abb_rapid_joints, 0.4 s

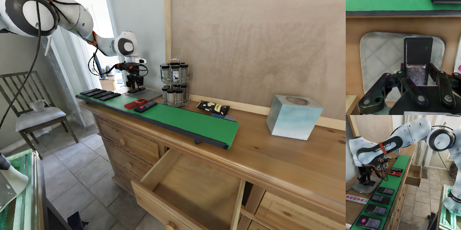R joints 14 42 9 -76 -7 116 11, 689 251 56, -2 -1 -100, -23 97 0, 53. Camera 250 -611 335, 59 66 -47, 73 -68 -4
MoveAbsJ [13.8,41.6,8.7,-75.6,-7.1,115.6,11.1], vmax, fine, tool0;
g_MoveTo 53.4;

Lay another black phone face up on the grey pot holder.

MoveAbsJ [13.5,43.7,8.8,-75.3,-7.1,118.6,9.7], vmax, fine, tool0;
g_MoveTo 12.9;
